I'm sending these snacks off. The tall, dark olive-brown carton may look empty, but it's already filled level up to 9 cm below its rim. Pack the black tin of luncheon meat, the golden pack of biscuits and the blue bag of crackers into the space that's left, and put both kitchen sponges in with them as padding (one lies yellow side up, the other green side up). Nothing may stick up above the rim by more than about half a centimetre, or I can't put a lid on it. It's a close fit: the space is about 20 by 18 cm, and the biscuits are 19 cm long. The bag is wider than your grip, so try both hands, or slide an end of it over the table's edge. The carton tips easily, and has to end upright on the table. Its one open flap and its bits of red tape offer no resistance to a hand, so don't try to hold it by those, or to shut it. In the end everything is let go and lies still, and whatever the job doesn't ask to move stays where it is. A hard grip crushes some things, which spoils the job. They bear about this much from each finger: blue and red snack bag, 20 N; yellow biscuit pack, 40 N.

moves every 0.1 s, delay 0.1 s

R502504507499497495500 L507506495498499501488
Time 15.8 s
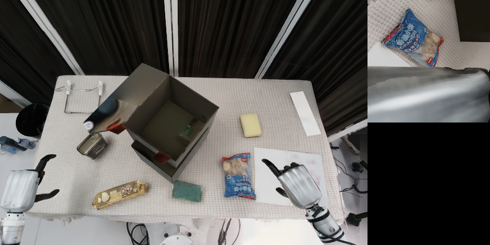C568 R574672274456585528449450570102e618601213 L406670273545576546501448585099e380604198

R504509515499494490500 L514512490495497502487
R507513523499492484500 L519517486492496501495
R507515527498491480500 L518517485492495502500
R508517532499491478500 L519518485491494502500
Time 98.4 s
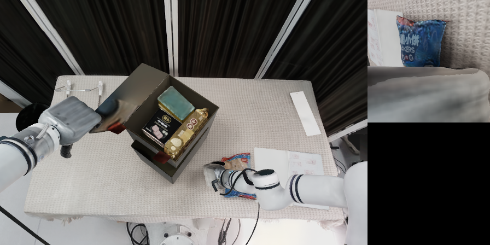C568 R547705277568573500427568501063e582587254 L443625287488597478547525585085e390572221

R500500500
R500500500
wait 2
R505500500
R509500500
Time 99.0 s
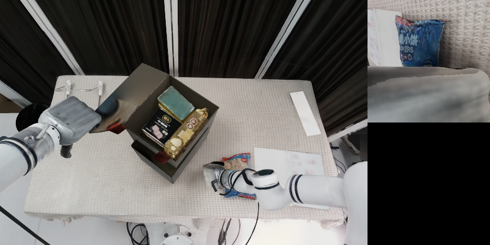C568 R547706278568573500427568501063e582587253 L443625287488597478547525585085e390572221

R513500500
R513500499
R511500499
R507500499
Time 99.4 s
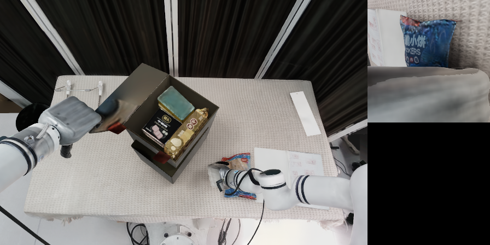C568 R552705277568573499427568501063e584586252 L443625287488597478547525585085e390572221

R506500500
R507500500
R508500500
R508500500
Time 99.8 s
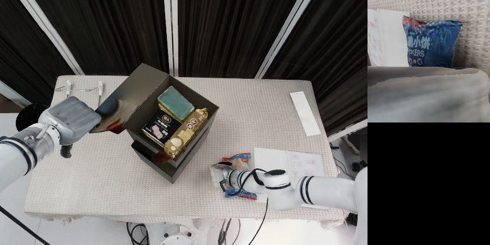C568 R554705277568573499427568501063e585586252 L443625287488597478547525585085e390572221

R506500500
R504500500
R501500500
R501501500
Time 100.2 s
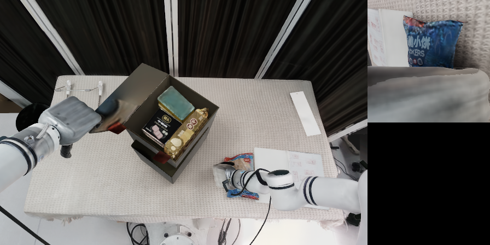C568 R555705277568573499427568501063e586585251 L443625287488597478547525585085e390572221

hold
R500500500500500500460
R500500501500500500460
R500500500500500500467
R500500500500500500482
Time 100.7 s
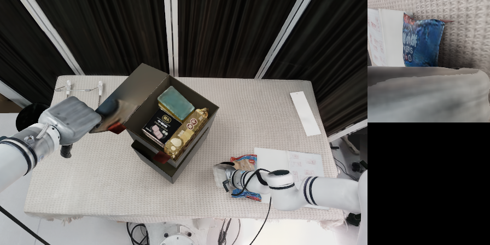C568 R556705277568573499427568501011e586586251 L443625287488597478547525585085e390572221

R500500500500500500494
hold
hold
hold
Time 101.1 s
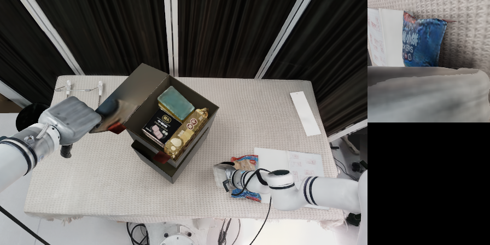C568 R556705277568573499427568501002e586585251 L443625287488597478547525585085e390572221

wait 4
R499497500
R499494500
R498488501
R498484500
R498489501
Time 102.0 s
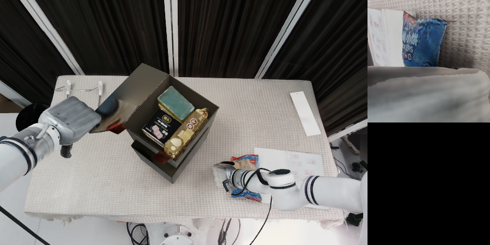C568 R555701277568573500427568501002e585582251 L443625287488597478547525585085e390572221

R500497501
hold
hold
R501486500
R501472500
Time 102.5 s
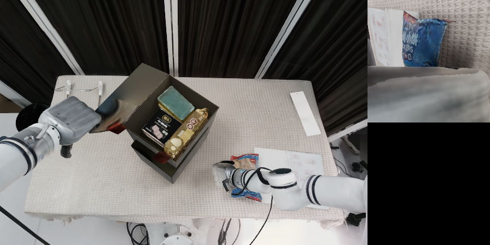C568 R554697277568573499427568501002e583575250 L443625287488597478547525585085e390572221

R496464504501502505500
R492463506502503510500
R488453508503505514500
R484445510503506516500
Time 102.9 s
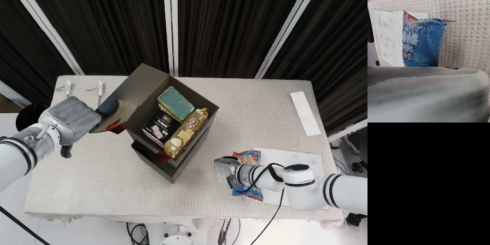C568 R550680279556583496417556507002e582561243 L443625287488597478547525585085e390572221

R481441513505506519500
R481441513506505520500
R480442512506506521500
R479443513506506520500
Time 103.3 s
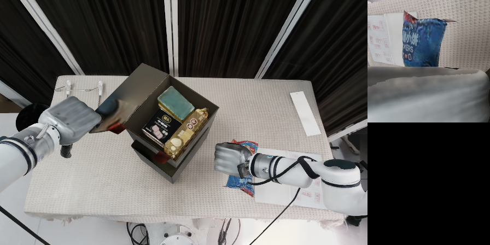C568 R541657284529596499406529517002e586551231 L443625287488597478547525585085e390572221

R477444513507507521500
R476445513508506521500
R475446513507506521500
R472446515508506520500
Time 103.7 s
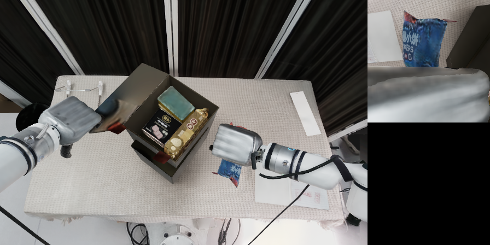C568 R532637288503600506403502526002e590547224 L443625287488597478547525585085e390572221

R470448516508506520500
R468449516508506521500
R470458515509505521500
R471467512509505520500
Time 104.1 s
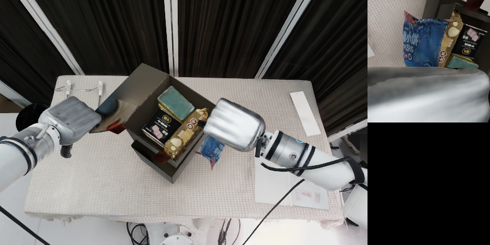C568 R520616295476595521410470531002e591549223 L443625287488597478547525585085e390572221

R474481511507505520500
R474488510508504521500
R475498510508504521500
R474503509508504522500
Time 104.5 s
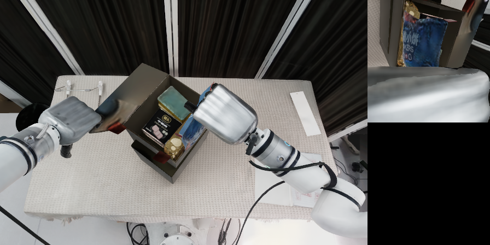C568 R509610301451578539426439530002e591565238 L443625287488597478547525585085e390572221

R475507510509503521500
R476508510509503521500
R477508510509503518500
R476507510509503517500
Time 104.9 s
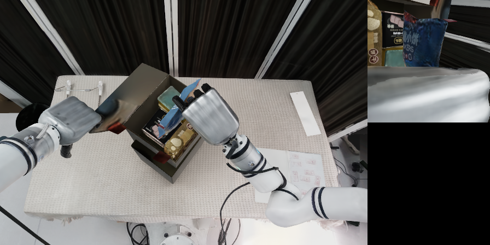C568 R499613306435557551447418523002e585589251 L443625287488597478547525585085e390572221

R476507511508502513500
R477507510506501509500
R486502505503500505500
R494500500
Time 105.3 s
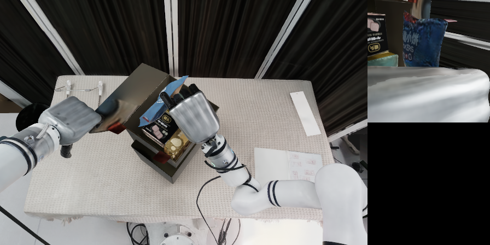C568 R493615309431546556456412519001e578603255 L443625287488597478547525585085e390572221

R499498499
R499498499
R499498499
hold
hold
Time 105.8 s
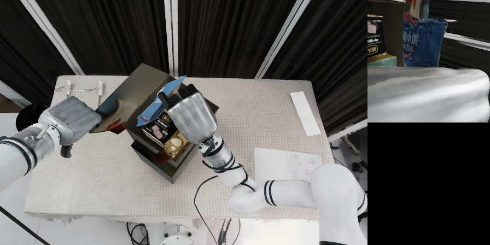C568 R493615309431546556457412518001e576605255 L443625287488597478547525585085e390572221

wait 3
R500513500501500501500
R501524500502500502500
R501524500
R501519500
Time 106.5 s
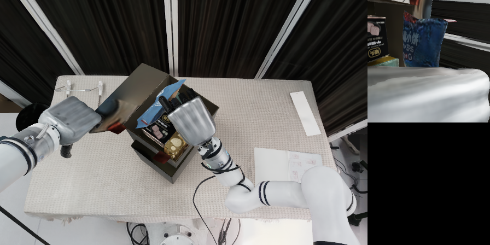C568 R492621309430543556458411517001e575610254 L443625287488597478547525585085e390572221

R501517500501500501500
R502517500
R501514500
R501510500
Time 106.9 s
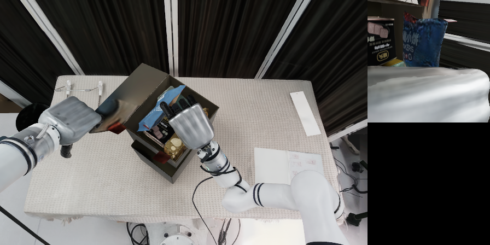C568 R493626309429542557459410516001e573616253 L443625287488597478547525585085e390572221

R501509500500500501500
R501509500
R501509500
R501507500
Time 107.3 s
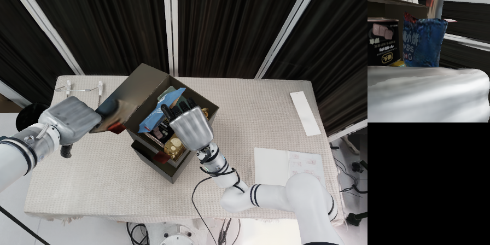C568 R492629309428541557460409515001e572619252 L443625287488597478547525585085e390572221

R501506500
R501506500
R501504500
R501503500
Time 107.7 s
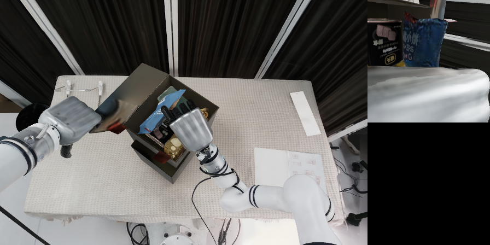C568 R493631309429541557460409515001e571620252 L443625287488597478547525585085e390572221

R501502500
R501502500
R501502501
R501502501
hold
